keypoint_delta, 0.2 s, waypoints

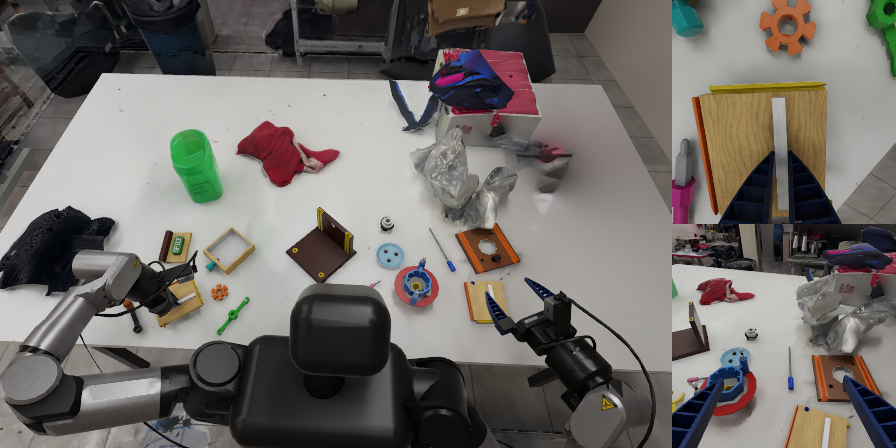R 398 812 352, -33 26 91, 94 1 34, 102. L -451 992 396, 14 99 10, 52 1 -86, 10. Camera 1051, 0 83 55, 100 0 0

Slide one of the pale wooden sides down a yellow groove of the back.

R483500507552500519449500482 L512494506494500510505500492
